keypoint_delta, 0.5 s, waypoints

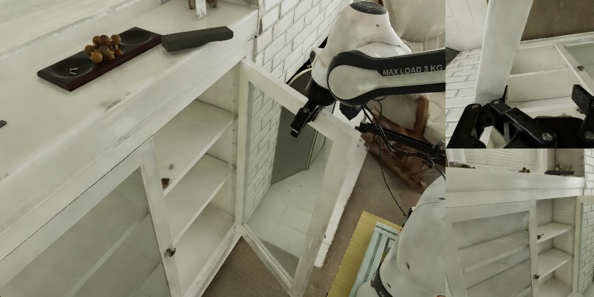R 212 550 689, -18 97 15, -63 0 -78, 83. Camera 1088, 0 67 74, 100 0 0

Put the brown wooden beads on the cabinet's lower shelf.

R498495508501501499500500500
